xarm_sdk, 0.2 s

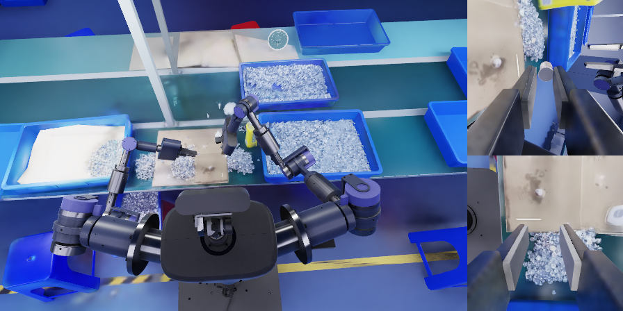R 456 -13 174, 0 27 -96, 100 1 0, 27. L 463 138 138, -1 -91 -40, 0 -40 91, 14. Camera -189 -37 1286, 48 -2 -88, -6 -100 -1
right.set_servo_cartesian([456.2, -13.0, 173.9, 179.8, -15.6, 90.4])
right.set_gripper_position(258)
left.set_servo_cartesian([462.8, 138.5, 137.6, 113.8, 0.3, -0.2])
left.set_gripper_position(136)

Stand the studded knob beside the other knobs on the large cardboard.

right.set_servo_cartesian([445.4, -35.4, 174.4, 179.8, -12.9, 90.5])
right.set_gripper_position(563)
left.set_servo_cartesian([457.6, 185.7, 120.9, 128.1, 0.1, -0.2])
left.set_gripper_position(89)
